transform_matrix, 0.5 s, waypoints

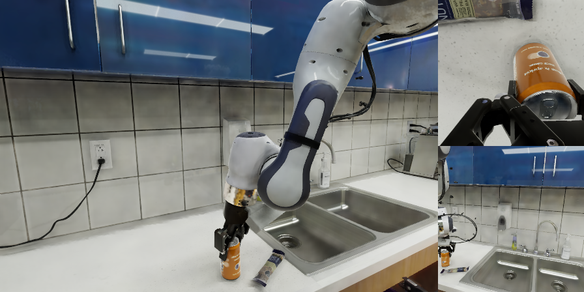R 465 230 73, 19 9 -98, -44 90 0, 58. Camera -45 467 450, 92 -38 -13, -39 -92 -3
matrix: -0.877 -0.440 0.191 0.465 -0.430 0.898 0.095 0.230 -0.213 0.001 -0.977 0.073; gripper: 0.058

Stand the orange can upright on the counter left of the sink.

matrix: -0.876 -0.443 0.193 0.462 -0.434 0.897 0.089 0.228 -0.213 -0.006 -0.977 0.073; gripper: 0.078
